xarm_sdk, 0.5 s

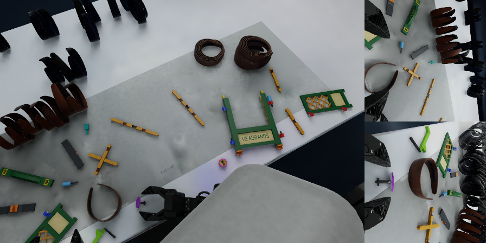R 254 139 24, 43 76 -48, 87 -49 0, 57. L 267 336 225, 78 -23 -59, -28 -96 0, 92. Camera 165 21 872, 34 -17 -93, -44 -90 0
right.set_servo_cartesian([254.0, 139.0, 24.3, 179.6, -61.0, 60.7])
right.set_gripper_position(521)
left.set_servo_cartesian([266.9, 336.2, 224.5, 179.7, -54.1, -15.8])
left.set_gripper_position(850)

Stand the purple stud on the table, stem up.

right.set_servo_cartesian([258.3, 146.7, 20.5, 179.7, -61.2, 60.5])
right.set_gripper_position(519)
